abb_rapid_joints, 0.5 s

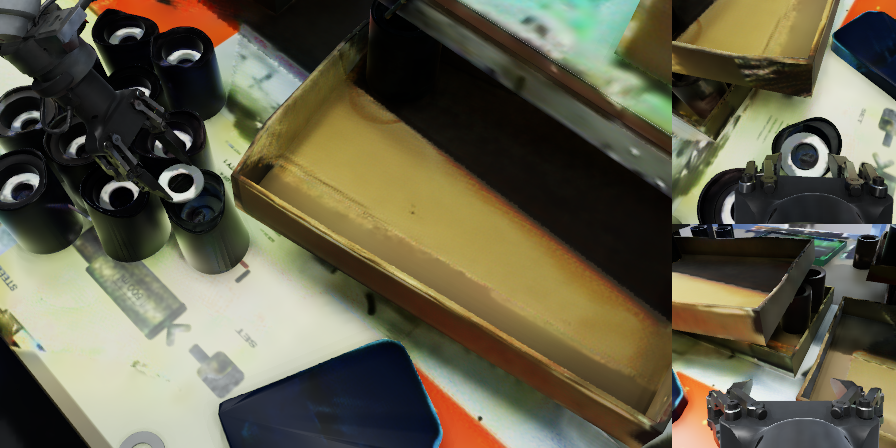R joints 78 -48 -106 108 31 -33 -46, 405 -447 184, 73 31 -61, 37 -93 -3, 89. L joints 0 -18 50 -104 -36 31 42, 426 215 148, 18 -50 -85, -94 -34 0, 54. Camera 199 -221 816, 39 31 -87, 63 -78 0
T_ROB_R: MoveAbsJ [77.5,-48.5,-105.6,108.4,30.6,-33.1,-45.5], vmax, fine, tool0;
T_ROB_R: g_MoveTo 89.4;
T_ROB_L: MoveAbsJ [0.3,-18.2,49.9,-104.2,-36.5,31.3,42.4], vmax, fine, tool0;
T_ROB_L: g_MoveTo 54.0;

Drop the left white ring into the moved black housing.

T_ROB_L: MoveAbsJ [1.9,-21.7,50.6,-103.2,-36.7,32.1,39.2], vmax, fine, tool0;
T_ROB_L: g_MoveTo 48.5;
